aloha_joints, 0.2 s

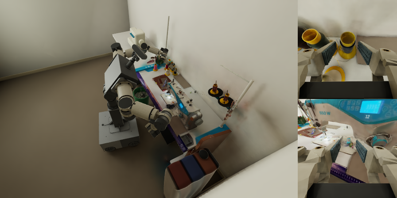R joints 45 49 76 115 -73 -86 -18, 560 -351 134, 79 51 -34, 54 -84 0, 36. L joints -51 86 40 -41 87 -47 122, 859 306 73, 63 14 -77, 21 -98 0, 50. Base. Head 40 44. Camera 184 -1080 1254, 15 63 -76, 97 -23 0
[-0.888, 1.502, 0.698, -0.718, 1.510, -0.826, 2.131, 0.66, 0.791, 0.854, 1.327, 2.016, -1.270, -1.505, -0.317, 0.47, 0.000, 0.000, 0.000, 0.699, 0.760]

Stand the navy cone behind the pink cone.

[-0.848, 1.520, 0.702, -0.642, 1.482, -0.808, 2.181, 0.58, 0.791, 0.854, 1.327, 2.016, -1.270, -1.505, -0.317, 0.47, 0.000, 0.000, 0.000, 0.698, 0.760]
